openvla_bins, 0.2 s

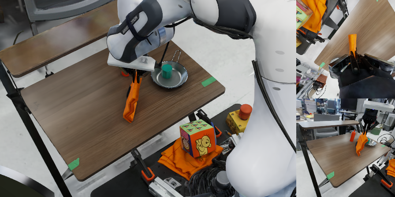R -38 -64 1257, 0 63 78, -98 -14 12, 9. Camera 1089, 0 -63 -78

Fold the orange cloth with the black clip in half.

109 130 137 128 128 128 1
